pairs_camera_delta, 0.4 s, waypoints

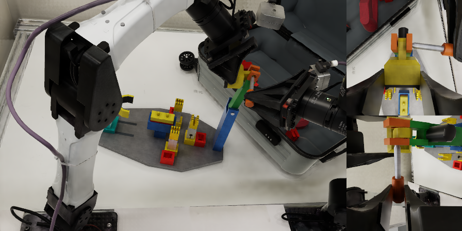R 158 -35 614, -73 -39 57, 22 65 73, 16. L 128 -97 656, 65 55 52, -11 75 -66, 46. Camera 710, 13 -64 -76

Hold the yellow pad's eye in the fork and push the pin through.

R: position x=+2 y=-5 z=+2 rotation rx=+0.0 ry=+0.9 rz=+1.3 grip=-16 | L: position x=+4 y=-3 z=-4 rotation rx=+0.3 ry=+1.6 rz=-0.6 grip=-45
